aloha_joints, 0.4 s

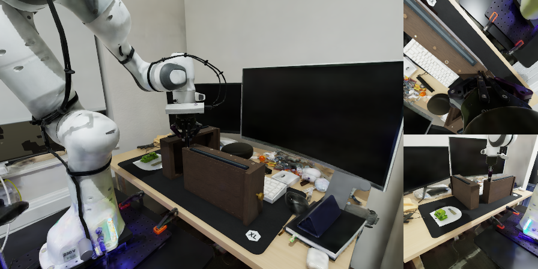R joints 5 -25 -7 -156 -5 132 -40, 375 -11 208, 0 0 -100, -66 75 0, 6. Camera -164 -589 488, 70 65 -29, 67 -74 -3
[0.094, -0.435, -0.123, -2.729, -0.096, 2.309, -0.694, 0.07]

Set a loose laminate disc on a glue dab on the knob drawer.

[0.089, -0.446, -0.120, -2.724, -0.094, 2.294, -0.687, 0.24]
